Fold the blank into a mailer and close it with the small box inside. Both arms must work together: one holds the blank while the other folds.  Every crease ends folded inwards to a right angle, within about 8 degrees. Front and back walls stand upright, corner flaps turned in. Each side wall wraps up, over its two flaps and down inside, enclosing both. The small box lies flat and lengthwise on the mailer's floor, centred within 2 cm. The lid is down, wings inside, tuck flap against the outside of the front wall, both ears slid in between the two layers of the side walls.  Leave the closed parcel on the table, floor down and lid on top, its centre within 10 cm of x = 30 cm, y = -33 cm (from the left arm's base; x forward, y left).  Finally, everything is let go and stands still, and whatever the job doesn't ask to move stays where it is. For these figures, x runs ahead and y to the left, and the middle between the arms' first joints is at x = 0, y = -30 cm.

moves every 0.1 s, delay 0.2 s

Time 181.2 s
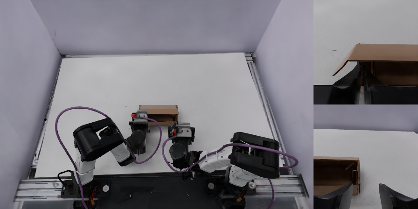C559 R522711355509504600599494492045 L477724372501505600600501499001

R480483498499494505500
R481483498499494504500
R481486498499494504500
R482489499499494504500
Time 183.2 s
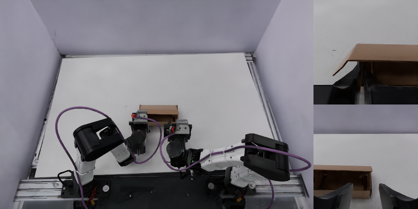C559 R516704354502504600600500498045 L477724372501504600600501499001

R503503499
R503503499
R502503500
R502502500
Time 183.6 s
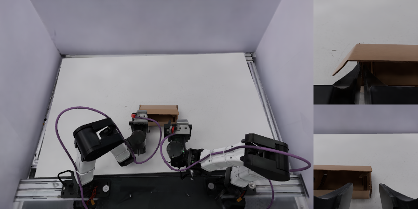C559 R516704354502504600600500498045 L477724372501504600600501499001

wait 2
R499503502501500498500
R497506504502499498500
R495508506504498497500
R493506508505497498500
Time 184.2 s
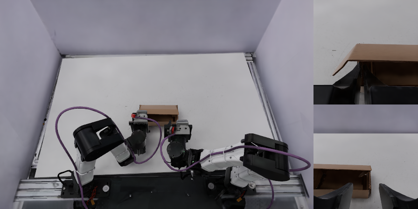C559 R516705354502504600600499498045 L477724372501504600600501499001

R493498507505497501500
R494491506504497504500
R496488510503498505500
R497492514502498504500
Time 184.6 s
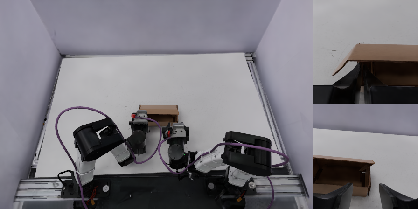C559 R515709355501502600600493499045 L477724372501504600600501499001

R498495518501498502500
R497496520
R495497520501497501500
R493497520501497501500
